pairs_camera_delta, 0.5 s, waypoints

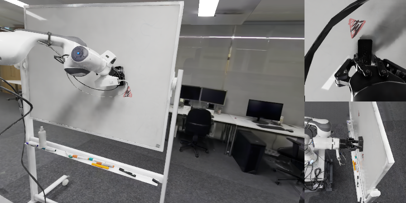R -213 -163 884, 25 9 96, -97 10 24, 51. Camera 702, 11 -97 -20

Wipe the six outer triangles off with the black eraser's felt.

position x=+36 y=+81 z=+4 rotation rx=-0.4 ry=+1.8 rz=-0.4 grip=-40
